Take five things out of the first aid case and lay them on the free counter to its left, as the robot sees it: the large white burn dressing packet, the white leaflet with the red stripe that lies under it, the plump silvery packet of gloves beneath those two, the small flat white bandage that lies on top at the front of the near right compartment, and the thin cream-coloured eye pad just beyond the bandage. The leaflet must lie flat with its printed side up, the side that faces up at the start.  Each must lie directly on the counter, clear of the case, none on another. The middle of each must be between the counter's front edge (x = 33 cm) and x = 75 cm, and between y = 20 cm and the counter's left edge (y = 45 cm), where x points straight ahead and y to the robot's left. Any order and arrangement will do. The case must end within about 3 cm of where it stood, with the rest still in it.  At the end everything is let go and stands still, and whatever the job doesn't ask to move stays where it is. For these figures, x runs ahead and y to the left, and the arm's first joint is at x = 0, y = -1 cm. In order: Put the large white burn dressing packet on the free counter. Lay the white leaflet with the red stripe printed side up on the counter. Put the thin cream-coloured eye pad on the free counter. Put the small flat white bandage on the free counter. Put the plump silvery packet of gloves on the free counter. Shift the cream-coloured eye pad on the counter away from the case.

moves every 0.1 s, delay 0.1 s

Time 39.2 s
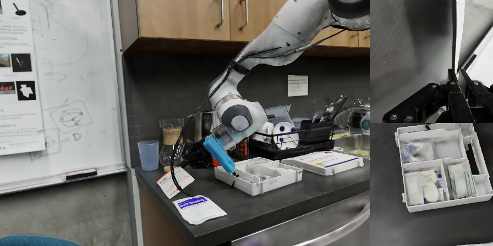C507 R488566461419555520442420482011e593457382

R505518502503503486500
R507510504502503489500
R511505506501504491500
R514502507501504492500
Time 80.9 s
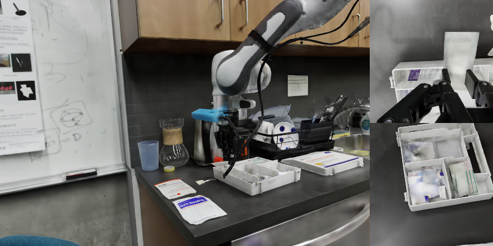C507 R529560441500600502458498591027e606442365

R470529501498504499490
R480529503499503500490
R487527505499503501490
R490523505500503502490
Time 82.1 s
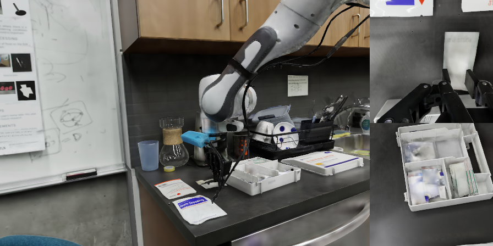C507 R522577440502600501462500592027e594450369

R494505503
R494502503
R494500503499501502514
R494499503499501502510
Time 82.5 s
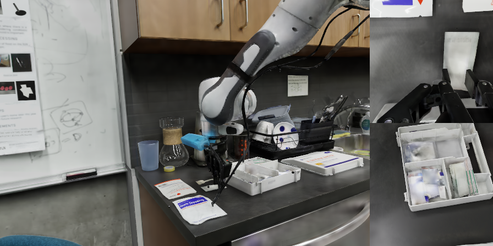C507 R522579440502600501462500593027e593451370

R494499503499501502510
R494499503
R496500502
R497500502
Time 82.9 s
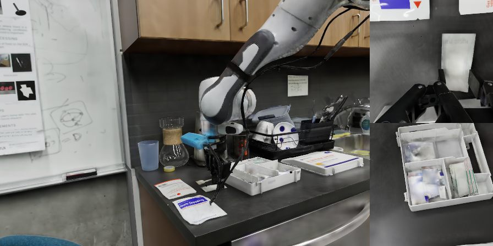C507 R521579441501600500464500593038e592451370

hold
hold
hold
hold
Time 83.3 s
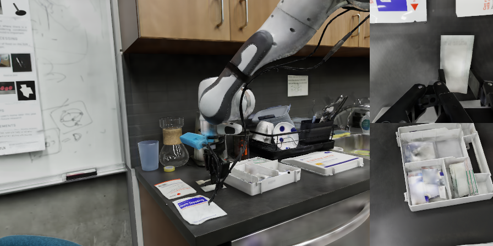C507 R520579441500600500463500593038e592451371

hold
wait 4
R501478499497499499500
R501455499494498497500
R509437499491497496500
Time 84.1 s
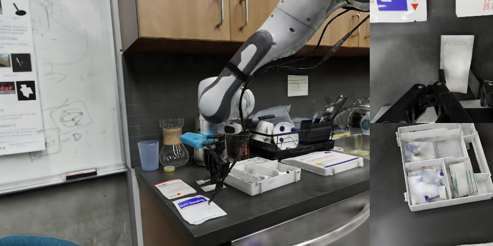C507 R520577441501600499462501593038e593451371

R517425500489496495500
R532440502490496496522
R544460504491496496522
R550480504492497495520
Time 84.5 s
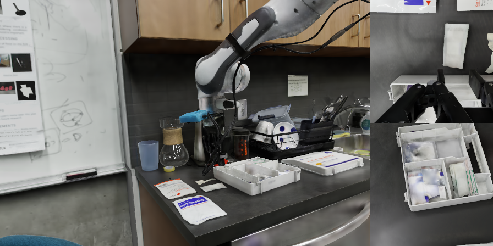C507 R524559442505599489459512590044e598448370

R554493503492497495512
R555499502493497495500
R555501501493497495500
R553509499493497495500
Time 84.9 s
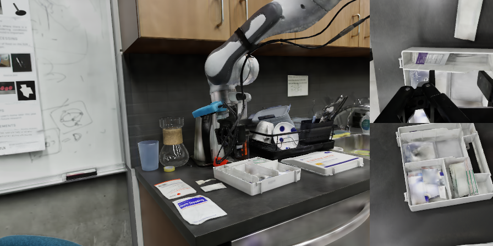C507 R537556445509598481457521588060e602446372

R550517498492497495500
R541519497493497495500
R529524495494498495500
R517527495496498496500
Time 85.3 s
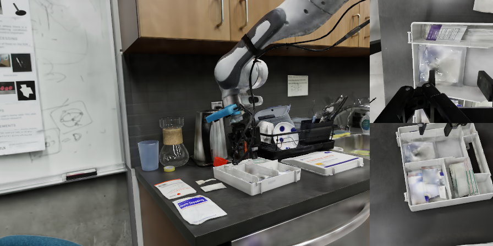C507 R550561446512596474455529585060e604446374

R509527495496499496500
R505525495497499497500
R504520497
R503516499
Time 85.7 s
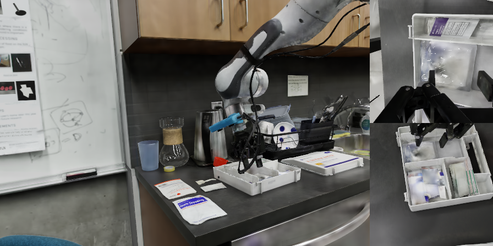C507 R553568444516594470455534582060e601449376

R501513501
R501511501
R502512500
R502512499
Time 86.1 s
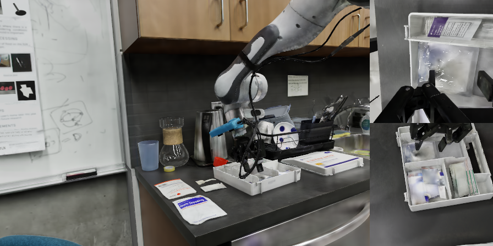C507 R553571444517594469454535582060e600450377

R502513499
R503510498
R503507499
R503505499
